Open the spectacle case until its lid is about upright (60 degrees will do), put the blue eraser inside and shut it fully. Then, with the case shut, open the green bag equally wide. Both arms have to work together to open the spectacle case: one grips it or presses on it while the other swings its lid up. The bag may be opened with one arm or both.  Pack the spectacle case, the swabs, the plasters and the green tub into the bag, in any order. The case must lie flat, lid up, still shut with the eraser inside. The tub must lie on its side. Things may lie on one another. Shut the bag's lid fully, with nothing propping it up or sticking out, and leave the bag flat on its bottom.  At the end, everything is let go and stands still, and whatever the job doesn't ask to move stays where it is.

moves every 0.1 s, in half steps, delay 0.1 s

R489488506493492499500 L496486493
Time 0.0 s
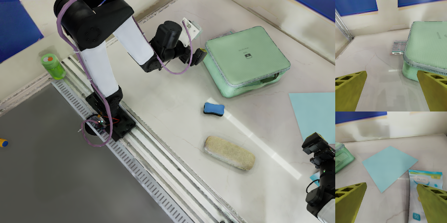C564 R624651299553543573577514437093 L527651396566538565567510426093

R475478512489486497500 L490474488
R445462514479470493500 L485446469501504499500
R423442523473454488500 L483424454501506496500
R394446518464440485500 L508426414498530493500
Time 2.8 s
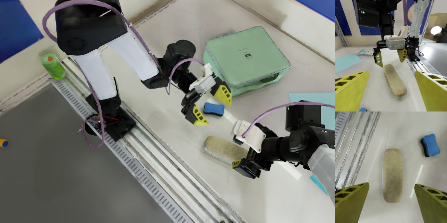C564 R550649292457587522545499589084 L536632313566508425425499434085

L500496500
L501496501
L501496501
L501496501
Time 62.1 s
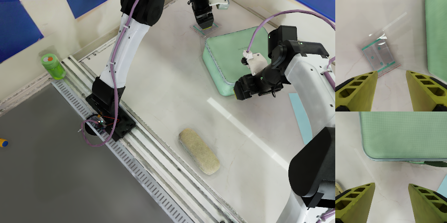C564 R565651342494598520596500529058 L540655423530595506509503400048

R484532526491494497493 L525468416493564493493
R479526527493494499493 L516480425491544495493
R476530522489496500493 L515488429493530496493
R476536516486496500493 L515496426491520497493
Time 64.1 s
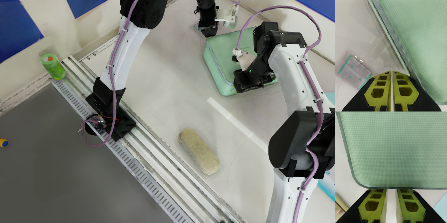C564 R562656349496599512595500531008 L544656408532595497482502402000

R488508522507498504495 L507496484494504497500
R489506523509498503500 L505496486494504497500
R489502526510498504500 L504498487
R489502526510498504500 L503498489
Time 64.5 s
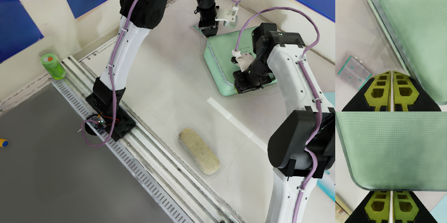C564 R562657348496599510595500531000 L545656408533594496482502402000

R489502526510498504500 L503498489
R489502526510498504500 L503498489
R489502526510498504500 L503498489
R489502526510498504500 L504498487
R489502526510498504500 L503498489
R489502526510498504500 L503498489
R489502526510498504500 L503498489
R489502526510498504500 L503498489
R489492526510498504500 L503498489
R489482526510498504500 L503498489
R489472529513498504500 L503498489
R489464529517498505500 L503498489
R488454533521498507500 L503498489
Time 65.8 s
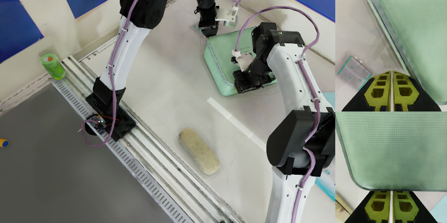C564 R562657348496600509595501531000 L545656408533594496482502402000

R487446537528498508500 L503498489
R485438539534498510500 L503498489
R485432541540498513500 L503498489
R485432541538498512500 L503498489
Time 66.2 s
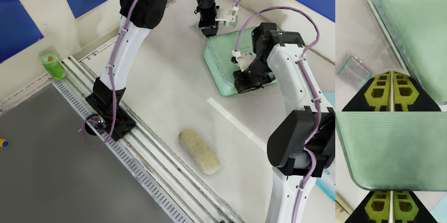C564 R562657348496599511595500530000 L545656408533594496482502402000

R485432541536498512500 L503500489
R485432541531498511500 L503500489
R485432541531498511500 L503500489
R485432541531498511500 L503500489
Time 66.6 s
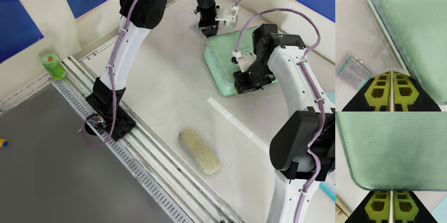C564 R562657348496599512595500530000 L545656408533594496482502402000

R485432541531498511500 L503500489
R487432540531498511500 L503500489
R485432539531498511500 L503500489
R485432539531498511500 L503500489
R487432540529498511500 L503500489
R487432540529498511500 L503500489
R487432540529498511500 L503500489
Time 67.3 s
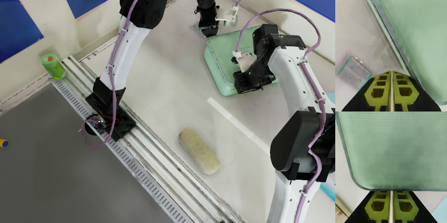C564 R562657348496599513595500530000 L545656408533594496482502402000

R485432539529498511500 L503500489
R500500500500500500500 L503500489
L503500489
L503500489
L503500489
R497496509 L503500489
R495496514504498501500 L503500489
R493494521506498500500 L503500489
R492494526508496500500 L503500489
R492494526508496500500 L503500489
R492494526510496501500 L503500489
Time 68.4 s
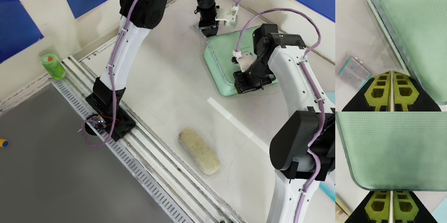C564 R562657348495599512595501530000 L545656408533594496482502402000

R492494526510496501500 L503500489
R492494526510496501500 L503500489
R492494526510496501500 L503500489
R492494526510496501500 L503500489
R492494526510496501500 L503500489
R492494526510496501500 L503500489
R492494526510496501500 L503500489
R492494526510496501500 L503500489
R492494526510496501500 L503500489
R492494526510496501500 L503500489
R492494526510496501500 L503500489
R491472530510496501500 L503500489
R490452534510496501500 L503500489
R488436538514496502500 L503500489
R487422543520496502500 L501500487
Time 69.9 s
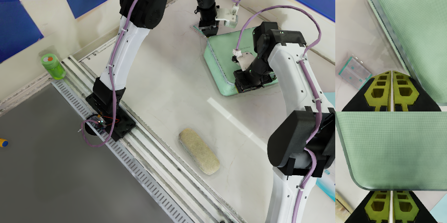C564 R562654348496600509595501530000 L545656408534594496482503402000

R484426546528496505500 L500502486494502503500
R484438546534496508500 L498502484494502503500
R483462544531496508500 L497502483494504503500
R483458544530496506500 L497502483494504503500
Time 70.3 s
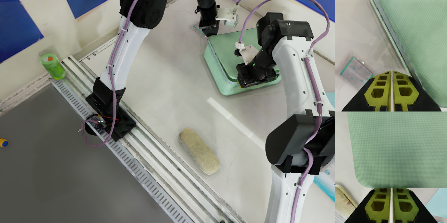C564 R562650348495599511595501530000 L545656408534594497482503402000

R484448546531496505500 L497502483494504503500
R486446544531496505500 L497502483494504503500
R486446544531496505500 L497502483494504503500
R486446544531496505500 L497502483494504503500
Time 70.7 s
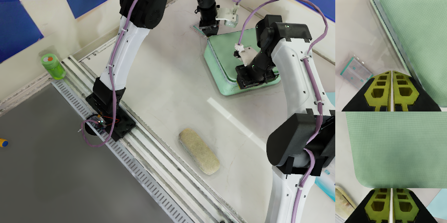C564 R562651348495599511595501530000 L545656408534594497482503402000

R486446544531496505500 L497502483494504503500
R486446544530496506500 L497502483494504503500
R486446544530496506500 L497502483494504503500
R486446544530496506500 L497502483494504503500
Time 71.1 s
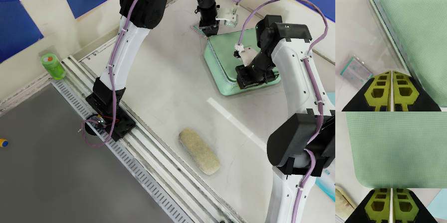C564 R562651348495599511595501530000 L545656408534594497482503402000

R486446544530496506500 L497502483494504503500
R486444544530496506500 L497502483494504503500
R486446544530496506500 L497502483494504503500
R500500500500500500500 L497502483494504503500
L497502483494504503500
L497502483494504503500
L497502483494504503500
R493482519513498501500 L497502483494504503500
R490466534524496504500 L497502483494504503500
R484450546546496510500 L497502483494504503500
R482428557570496517500 L497502483494504503500
R478394576595496524500 L497502486494502503500
R477362597614496531500 L496502496
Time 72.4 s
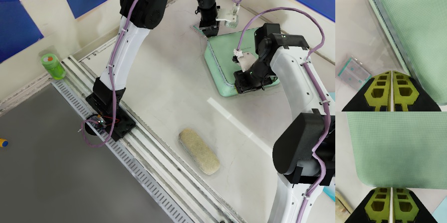C564 R561654347492597521596502529000 L546656406533594494481501402000

R476344615617496531500 L493502507
R471336627614494528500 L493502510
R468328635601492522500 L492502514
R471308641594492517500 L489506512
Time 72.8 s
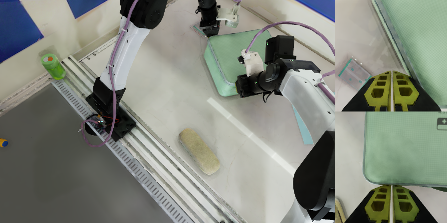C564 R559651350482588545596506527000 L546654409535594496483503402000

R479308629587492511500 L489512500494502506500
R483316616579492506500 L491520486492506509500
R486322608576492504500 L491524478489506509500
R486326605575492502500 L489528473489506509500
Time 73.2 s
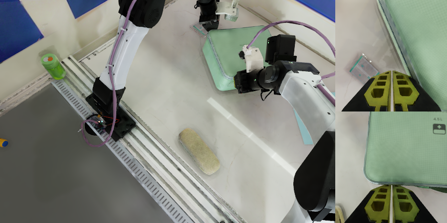C564 R558648353480584550596508526000 L546652412537593500485506401000

R487328604575492502500 L488534472488506510500
R487328604575490502500 L487534471488508510500
R487328604575490502500 L487534471488506510500
R486328602574490501500 L488534469488508510500
R486328602574490501500 L488534469488508510500
R486328602574490501500 L488534469486508512500
R486328602574490501500 L488534469486508512500
R486328602574490501500 L488534469488508510500
R487328601574490501500 L488534469488508510500
R487330601574490501500 L488534469486508512500
R500500500500500500500 L500500500500500500500
hold
R499494504
R499492507
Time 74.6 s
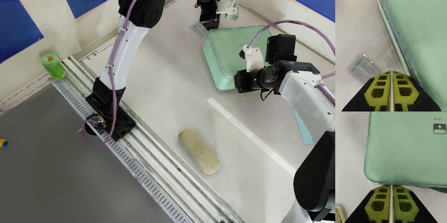C564 R558649353480585549596509525000 L546651412538592500484506401000

R500492508
R500490508 L497502503
R500490508 L497502503
R500498508 L497506503
R499504510 L496510504
R500512508 L494514506
R500518506 L496518507
R503516500 L493518513
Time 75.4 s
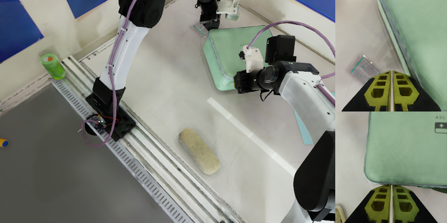C564 R558650353480585549596509525000 L547651412538592499484506401000

R507512496 L491518519
R512502481497500497500 L488514527
R518494467489500495500 L483512536
R524486451477500489500 L481510543
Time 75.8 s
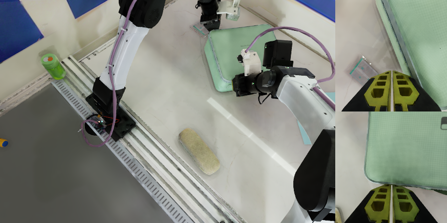C564 R557652352479584549596509525000 L547651411539592498483505402000

R530482437467500485500 L479512549504498504500
R528484441469500487500 L476522554506496506500
R527502437470502488500 L473534560510492510500
R524520431469502489500 L470542563512490511500
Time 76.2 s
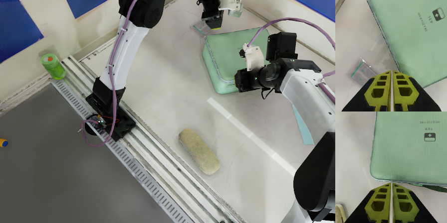C564 R558647352480585548596508526000 L548646409542590493480502402000

R522522436470502491500 L471544566512490511500
R523520439473502491500 L471544566512490511500
R521518443474502492500 L471544566512490511500
R519514449477502492500 L472542562512490511500
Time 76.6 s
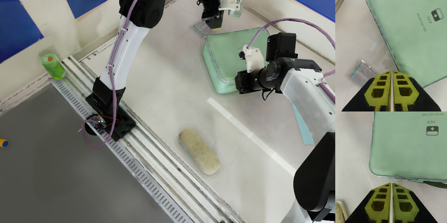C564 R559649350482588544596507526000 L548648410542591493480501402000

R513510454480500495500 L473532554513490510500
R509506462483500498500 L483516541514494508500
R506502470489502500500 L496502527513498504500
R504498479493502502500 L502500513509500503500
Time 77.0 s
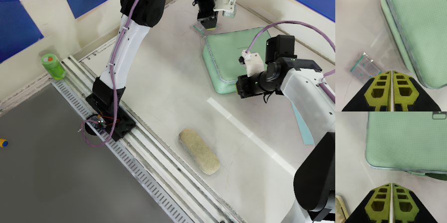C564 R560651346484591538596506526000 L544652415538593497483503401000

R501494490 L504498507
R498494496
R497496497 L504500498
L503502497
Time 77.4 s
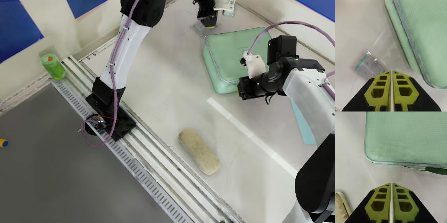C564 R561650344484592536597507525000 L544652417537593500484506402000

L501502496
L501502496
hold
hold
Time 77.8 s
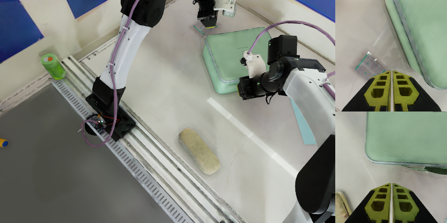C564 R561650344484592536597506525000 L544652417537593499484506402000

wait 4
R493508510494500497500 L502504486496504502500
R488512519487502493500 L505510472494510503500
R482520530480502489500 L507514460492516506500
R478540537473504485500 L509518447489520506500
R474566525463504484500 L507518446487520507500
R478576512457506484500 L503514448487518507500
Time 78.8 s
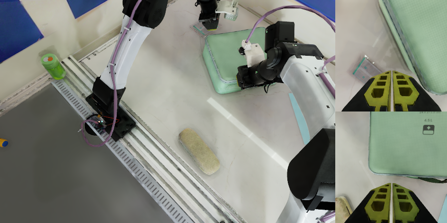C564 R558647353488593534597503525000 L547654414536593497477506403000

R486568500460506484500 L498510459487512505500
R491556495467506485500 L496504469489508503500
R494560486471504489500 L494502472489506503500
R494560486477502492500 L494502472489504503500
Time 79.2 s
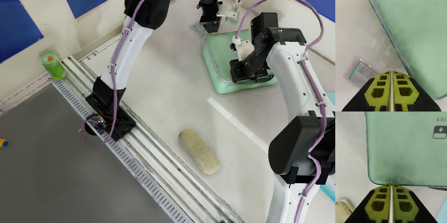C564 R557648355493597525598501522000 L547654412535594495473505404000

R494560486481502493500 L494502472489504503500
R493560487481500493500 L494502472489504503500
R493560490481500493500 L495502473489504503500
R494560489483500495500 L495502473489504503500
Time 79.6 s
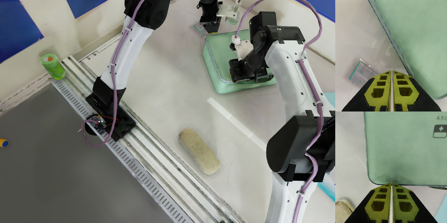C564 R557648355494597524598500522000 L547654412535594495473505404000

R494558489484500496500 L494502475489502503500
R493558487483500498500 L495504476489502503500
R494556489484500499500 L497506477492502503500
R494554489486500500500 L495506479492502503500
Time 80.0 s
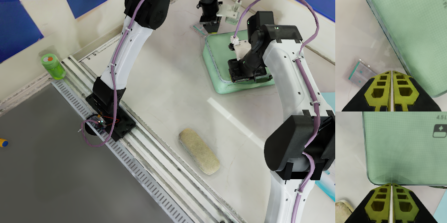C564 R557649355497597523598498521000 L547654411534594494472504404000

R494554489486500500500 L497506480492502503500
R494556489486498500500 L495506482492502503500
R494556489486498500500 L495506482492502503500
R494554489486498500500 L497508483493502502500
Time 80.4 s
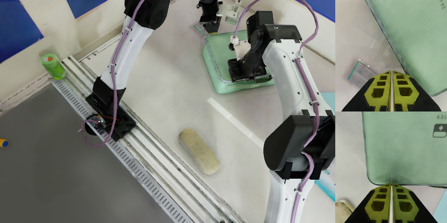C564 R557649355497597523598498521000 L547654411534594493472503404000

R494554489486498500500 L497506483494502503500
R494554489487498502500 L497508483494502503500
R493554490487498502500 L497508483494502503500
R494556489487498502500 L495508485494502503500
R493556487486498500500 L497508486494502503500
R493556487486498500500 L497508486494502503500
R493556487486498500500 L497508486494502503500
R493556487484498502500 L495508485494502503500
R493556487484498502500 L497506486494502503500
R500500500500500500500 L500500500500500500500
R500500500
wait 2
R504504479494500500500 L494504506497500503500
R506502462493500502500 L490508513494502503500
R507516452490500502500 L492508514
R507530446487498502500 L493508516
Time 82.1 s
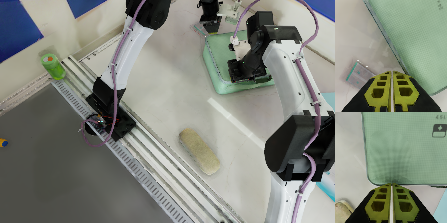C564 R557649353497597524598498521000 L547654410534593489471499404000

R505542455484498502500 L493508519
R502554460482498502500 L493508521507498501500
R502554460480498500500 L495508523507496501500
R503552462479498502500 L493506521507496501500
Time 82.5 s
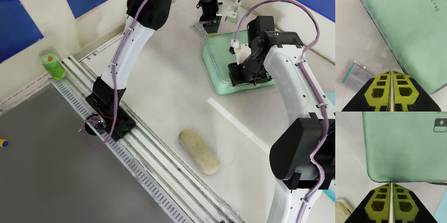C564 R557649352497597526598497521000 L546654410534593487470498405000

R503552462479498502500 L493506521507496501500
R502552460479498502500 L493506521507496501500
R503552462479498502500 L496506518507498501500
R502552460479498502500 L498506517507498501500
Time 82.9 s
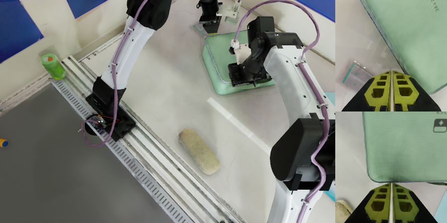C564 R557649352497596527598497521000 L546654410534593487470498405000

R503552462477498501500 L498506517507498501500
R503552462477498501500 L498506517507498501500
R503552462476498502500 L499506516507498501500
R502552460476498502500 L500504514507498501500
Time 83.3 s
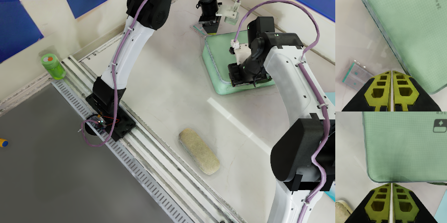C564 R557649352497596527598497521000 L546655410533594488471498404000

R502552460476498502500 L503500511
R502552460477498501500 L506496508
R503552462477498501500 L509488508504500496500
R503552462476498502500 L512482508504500493500
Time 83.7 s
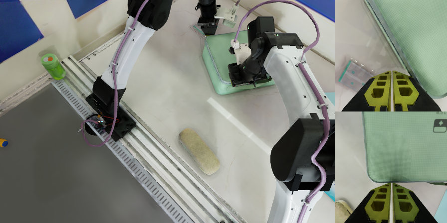C564 R557649352497596527598497521000 L545657411530595488471497404000

R500500500500500500500 L500500500500500500500
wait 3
R501490490
R504476482
R507488460492500500500
R510500438486498500500
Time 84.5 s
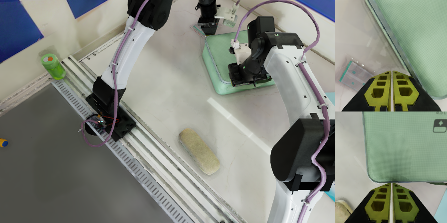C564 R557649352497596527598497521000 L545657411530595489471498404000

R508516439482498502500
R509516462484498502500
R507498493
R507504504
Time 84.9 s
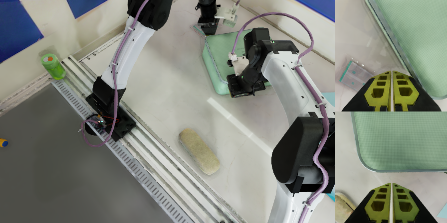C564 R557656344497599514598500521000 L545657411530595489471498404000

R506504506
R507502504
R506496508507498501500
R506494511507498501500
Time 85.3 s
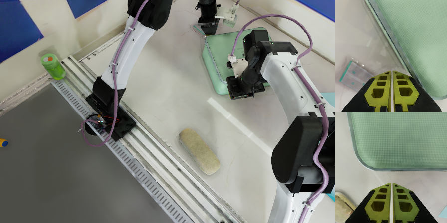C564 R557657343497599513598500521000 L545657411530595489471498404000

R506494511507498501500
R506490511509498503500
R504490510507498501500
R507490507
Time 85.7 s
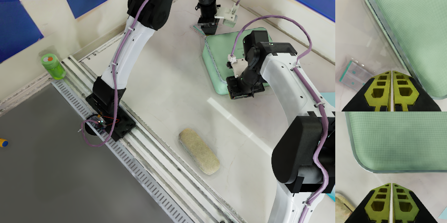C564 R557658343497599514598500521000 L545657411530595489471498404000

R506488506
R503488503
R500488503
R497488500
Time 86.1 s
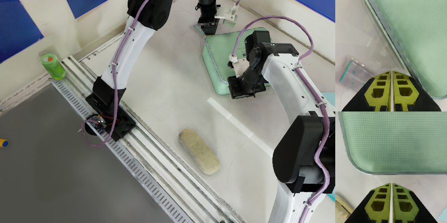C564 R558658344498599515598499522000 L545657411530595489471498404000

R497490500
R497490500
R497490500
R497490500
R497490500
R497492500
R497494500
hold
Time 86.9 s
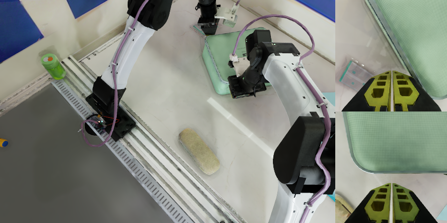C564 R558656344497599516598499522000 L545657411530595489471498404000

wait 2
R497500509
R495502517
R494502527 L501498499
R492508531 L503498497
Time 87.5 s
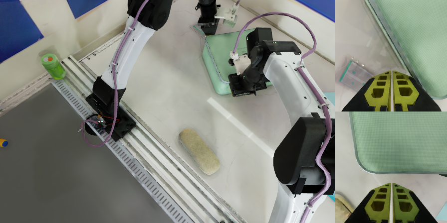C564 R558653347497598520598498522000 L545657411530595489471498404000

R492528523492502500500 L504496493501500499500
R490550516486502500500 L507494490
R490556507483500500500 L507494487503498497500
R489552506484502502500 L511486491506498494500
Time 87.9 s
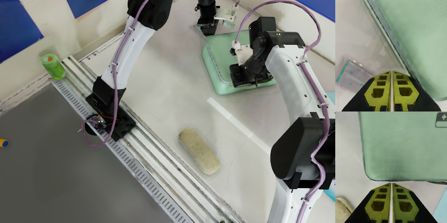C564 R558651351497597522598498522000 L544659410529595488471497404000

R489546503486502500500 L514480491507498493500
R489544503489502500500 L515470493507498493500
R489544506492502500500 L517462494507498493500
R489544506492502500500 L518458492507500493500
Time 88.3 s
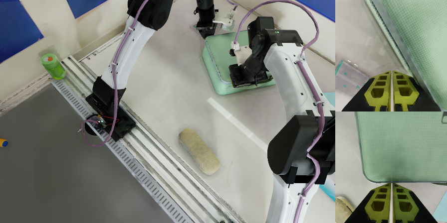C564 R558651351497598520598498522000 L543662410528595488472496404000

R489544506492502500500 L518458492505500491500
R489544506492502500500 L518458492505500491500
R490542504493500502500 L518458492505500491500
R490536507 L517464494504500490500
